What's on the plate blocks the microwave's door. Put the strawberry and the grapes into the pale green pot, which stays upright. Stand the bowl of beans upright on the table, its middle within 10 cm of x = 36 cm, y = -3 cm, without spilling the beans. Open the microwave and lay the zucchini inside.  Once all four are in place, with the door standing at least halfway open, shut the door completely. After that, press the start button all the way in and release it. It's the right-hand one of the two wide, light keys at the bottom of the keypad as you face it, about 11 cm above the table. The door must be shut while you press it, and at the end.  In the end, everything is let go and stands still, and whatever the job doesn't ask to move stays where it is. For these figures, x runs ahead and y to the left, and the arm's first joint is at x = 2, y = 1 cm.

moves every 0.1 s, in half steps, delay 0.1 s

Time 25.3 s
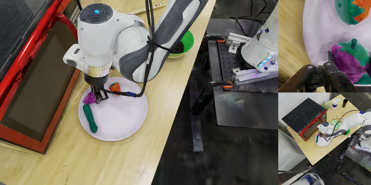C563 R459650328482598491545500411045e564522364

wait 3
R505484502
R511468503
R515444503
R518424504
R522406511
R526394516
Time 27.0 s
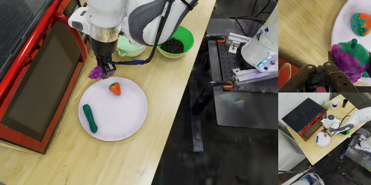C563 R468631346483598492543500410045e578506372

R527488569497494504490
R528488580498494505490
R521488561498496505490
R521488566498496505490
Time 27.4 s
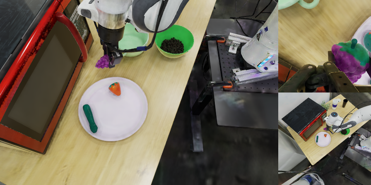C563 R472631356484598492543500410045e581504376

R522488569498496505490
R525488579498494505490
R518488565498494505490
R517488568499496507490
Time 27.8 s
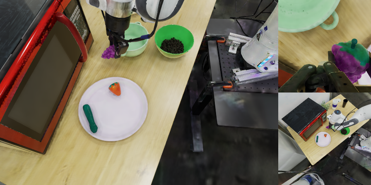C563 R477631366484598492543499410045e584502379

R519488571499496507490
R522490581499496507490
R516488566499496507490
R516488570499494507490
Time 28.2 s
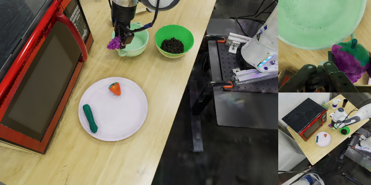C563 R481631377484598491542499409045e587500381

R517486572499494507490
R519488580501494506490
R520494586501496506490
R521502584501496506490
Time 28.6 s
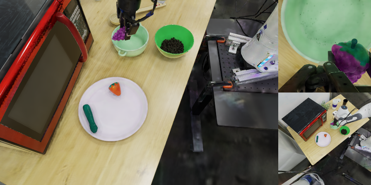C563 R486631389484598491543499410045e590499384

R513516565501496506490
R508530550501496506490
R497542529501494506490
R489554517501494506490
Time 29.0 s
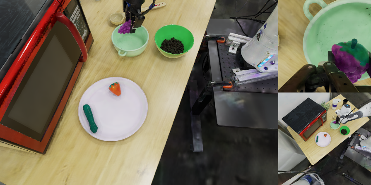C563 R490634398484598491542498409045e590499386

R480544510501494506490
R477546507501496506490
R476542506501496506490
R476540506501496506490
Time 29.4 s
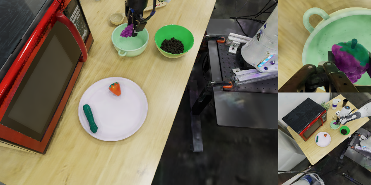C563 R491640398484598491543498410045e587500387

R476532506500496504490
R474528507500496504490
R472524508501496506490
R470522507501496506490
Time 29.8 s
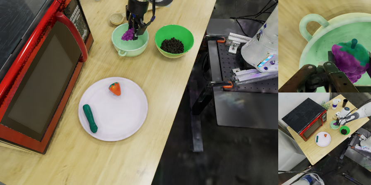C563 R492645398484598491542498409045e584502387

R471524506501496506490
R471524504501496506490
R471522504501494506490
R470516507501494506490
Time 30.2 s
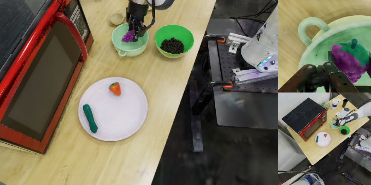C563 R492648398484598491543499410045e582503387

R470510507501496506490
R470506507499496507490
R469504505498496505490
R469504505498496505490
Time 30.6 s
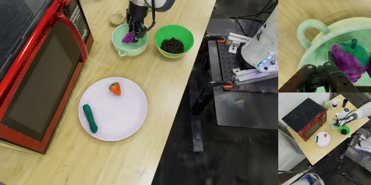C563 R492649398484598491543499410045e581504387

R469504505500496504490
R471504506
R479506504
R488504502
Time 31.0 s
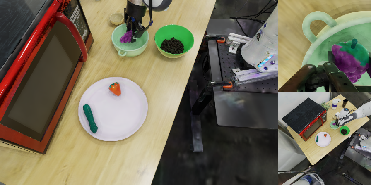C563 R488649399482598491544500410045e580505388

R496502500
hold
R504498498
R504496498
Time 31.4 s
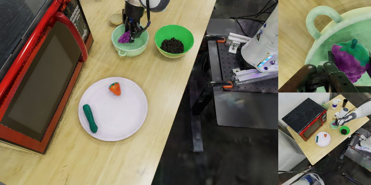C563 R487649399482598491544500410045e579505389

R504496500
R504496500
R504496500
R504496500
R504496500
R504496500
R504496500
R504496500
R504496500
R504496500
R504498500
R504500500
R504500500
hold
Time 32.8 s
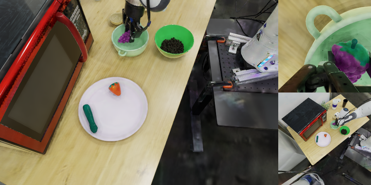C563 R488649399482598491545500410045e579505389

hold
hold
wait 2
R500500500500500500514
R499500498500500500514
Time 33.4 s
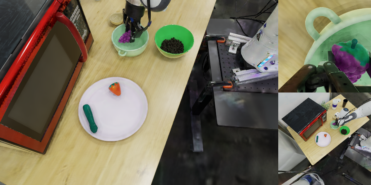C563 R488649399482598491544500410045e580505389

R499500498500500500514
R499500498500500500509
R499476498
R499452498
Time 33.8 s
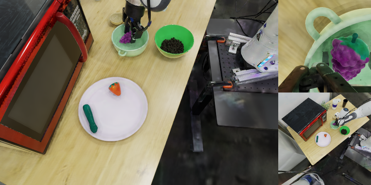C563 R488649399482598491544500410058e581504388

R500424491500504500500
R504404482498508496500
R505414461499520494500
R505430445497530490500
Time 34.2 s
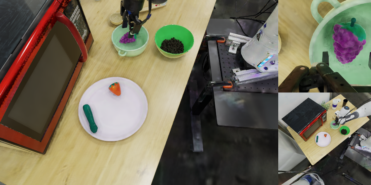C563 R485637398480598492541501409058e586501387

R504460430496542488500
R501482423496548488500
R498496422497552486500
R494502424497554486500
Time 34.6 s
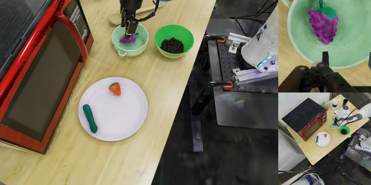C563 R485631386481598494519498402058e590499383

R491502426499554485500
R484500430500556487500
R478500431500556487500
R476502431500556487500
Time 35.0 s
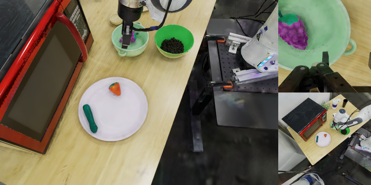C563 R485630374484599496492495400058e590499379

R471506432499556485500
R469510432501556484500
R469514432502556486500
R467516432502556486500
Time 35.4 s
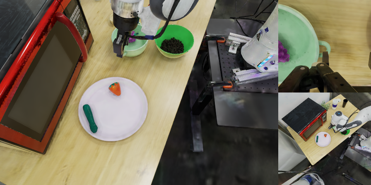C563 R483629363487599497467493406058e589500376

R469520431502556486500
R467522432503556485500
R468528433503554485500
R468530438504552487500
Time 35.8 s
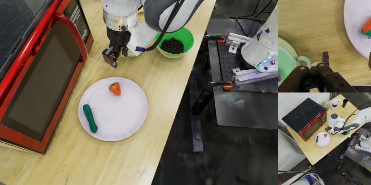C563 R481629352492600498442493419058e586502372

R472530454505540488500
R474532464505534488500
R476532472503530489500
R478530475503526489500
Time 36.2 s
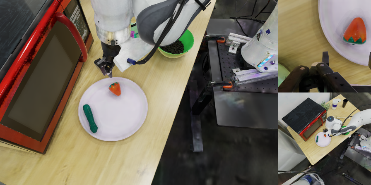C563 R479632343495600499426495433058e581505368

R482528478503524489500
R484526479502520490500
R485526481503518492500
R488526481503516492500
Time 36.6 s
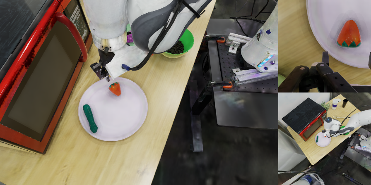C563 R477633340496600499420496441058e579507366

R488526481503516492500
R490526480502516490500
R491522487503512492500
R491520491503508492500
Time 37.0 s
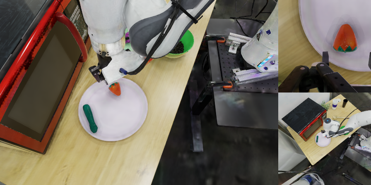C563 R477635338497600499416497445058e578508365

R491518496503504492500
R492516497503504492500
R495514498503504494500
R495514498502502495500
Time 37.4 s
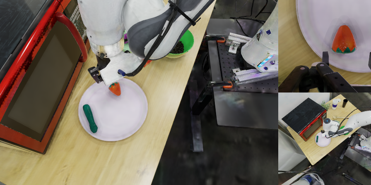C563 R476635338498600499415498447058e577509364

R494514497
R494512497
R496506497
R497502499
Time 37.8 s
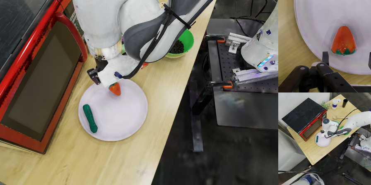C563 R476637337500600500415500447058e575511363

hold
R503496501
R504496503
R505496502
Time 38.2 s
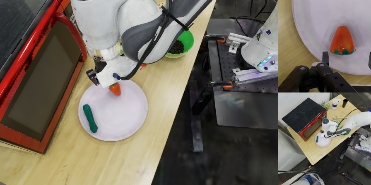C563 R475637337500600500415500447058e575511363

R505496502
R505496502
R505496502
R505496502
R505496502
R505496502
R505498502
R505498502
R505500502
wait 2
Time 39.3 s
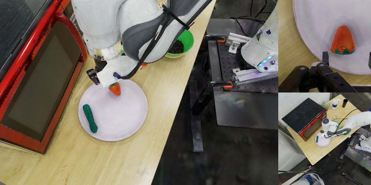C563 R476637337500600500415500448058e575511363

hold
hold
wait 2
R497520499500496500506
R498538496500494500506
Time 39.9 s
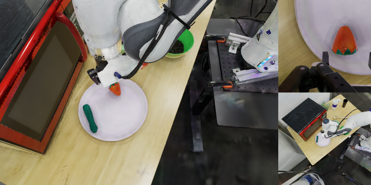C563 R476637337500600500415500447059e575511363

R498552496500492500505
R493560495500492500500
R487560493499494503500
R485550492499494503500
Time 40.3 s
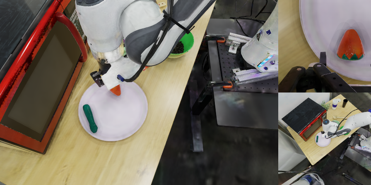C563 R478641338502600501416502445064e574512363

R482542491
R482536491
R480534492
R480534492
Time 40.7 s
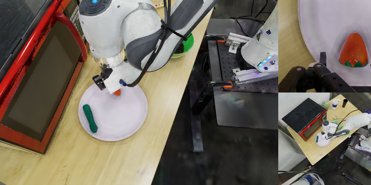C563 R478646338502600501417503444064e572514362

R480536492
R480536492
R480532492
R480526492
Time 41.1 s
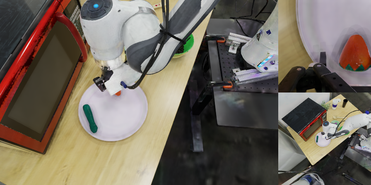C563 R478649338502600501417503444064e571515361

R480522492
R480518492
R480516492
R481516494
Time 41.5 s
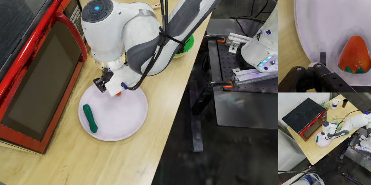C563 R478650338502600501417502444064e571515361

R484512495
R487506498
R491502500
R496498500
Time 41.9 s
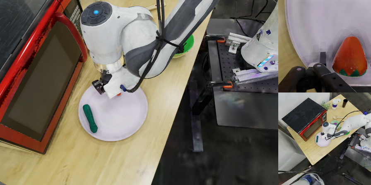C563 R476652337501600500418501443064e569517361

hold
R504496500
R504498500
R504498500
R505498502
R505498502
R505498502
R505498502
R505498502
R505498502
R505498502
R505498502
R505498502
R505498502
R505498502
R505498502
R504496500
R503496501
R503496501500502500460
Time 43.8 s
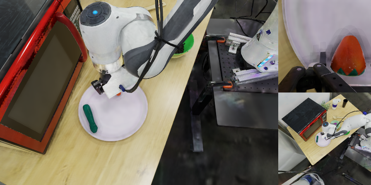C563 R476652337501600500418501443064e569517361

R503496501500502500460
R503498501500500500460
R500498500500500500460
R500500500500500500460
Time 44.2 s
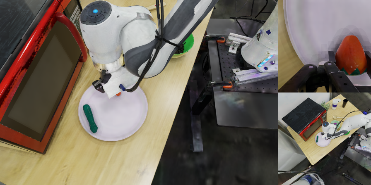C563 R476651337501600500418500443040e569517361

R500502500500500500460
R500502500500500500460
R500500500500500500460
hold
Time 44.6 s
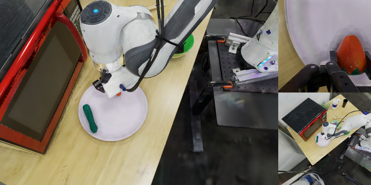C563 R476651337501600500417501443040e570516361

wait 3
R505484502
R511466503
R515442503
R516424505
R519406510
R520396517503502501490
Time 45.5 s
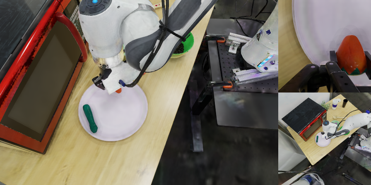C563 R477643337501600499417500444040e574512363

R525410543503508501490
R526428568503514501490
R522458560503512501490
R522480572503516501490
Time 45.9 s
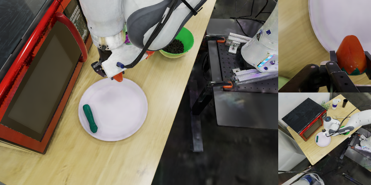C563 R480631342501600499415500447040e580506366

R523494578503518501490
R522500590503522501490
R513500572504518503490
R511498573502518504490
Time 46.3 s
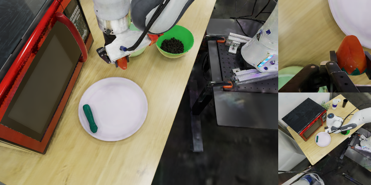C563 R484630355503600499411502455040e584503370

R510496576503520505490
R511498587503522505490
R505498570502518508490
R503496575502518508490
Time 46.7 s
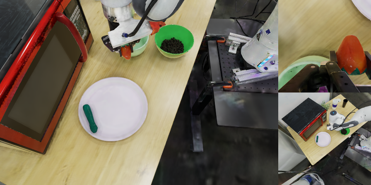C563 R487630365504600499408503462040e586502373

R504496577502520508490
R505496588502522508490
R499498568502518508490
R500506565502518508490
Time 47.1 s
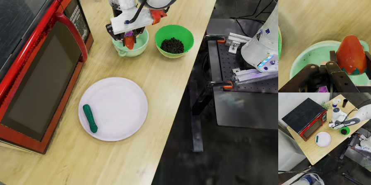C563 R490630378504600499404504471040e588500376

R500514565502518508490
R497530556502516508490
R494542548502514508490
R489554531502508508490
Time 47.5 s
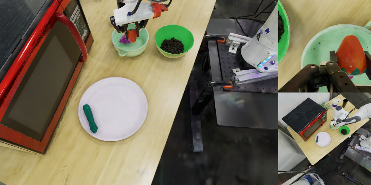C563 R492632386504600499402503478040e588500378

R482564518502506508490
R477554512504502507490
R475554508503500505490
R472550508503498505490
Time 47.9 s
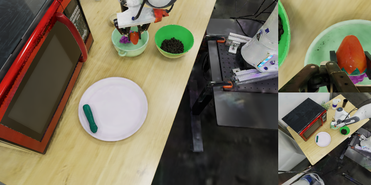C563 R494639388503600499402503481040e585501378

R471548506501498506490
R471540506502498508490
R472536508502498508490
R472532508501498506490
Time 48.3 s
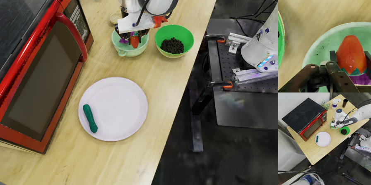C563 R493644387503600499402503481040e582503377

R474532507501498506490
R472532508501498506490
R472532508503498505490
R472530508503498505490
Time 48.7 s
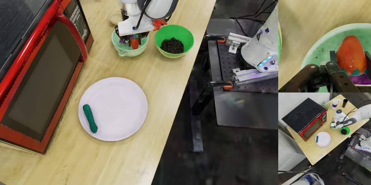C563 R494647388503600499402503482040e580504377

R471524506502498508490
R470520507502498508490
R470516507501498506490
R472512508501496506490
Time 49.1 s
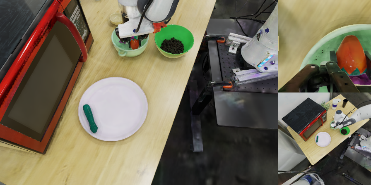C563 R494648388503600499402503482040e579505376

R472512508501496506490
R471512506501498506490
R476512506
R481510503
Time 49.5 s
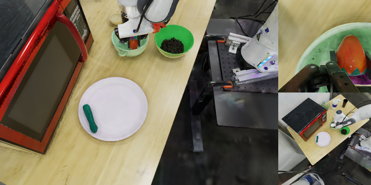C563 R492649388501600499402501481040e578506377

R488506502
R491502500
R497498499
R500496500
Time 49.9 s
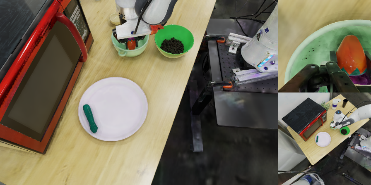C563 R490650388500600500402500481040e577507377

R502496499
R504496500
R504496500
R504496500
R504496500
R504496500
R504496500
R504496500
R504496500
R504496500
R504496500
R504496500
R504498500
R504498500
R506500499
